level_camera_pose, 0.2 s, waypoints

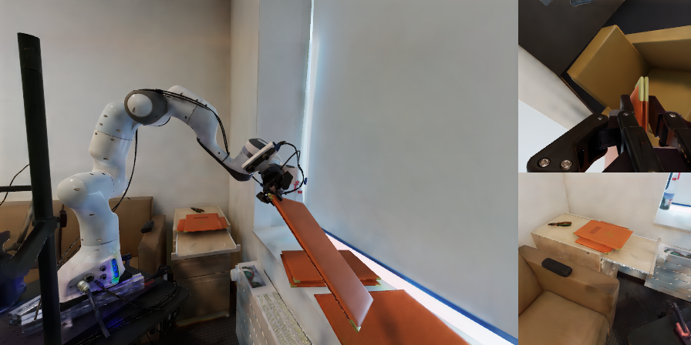R 50 140 589, -2 29 -96, -72 66 21, 17. Camera 546, 0 11 99, 100 -3 0
R512535397498529404428566521017

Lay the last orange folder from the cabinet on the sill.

R520541392511524404436576511000
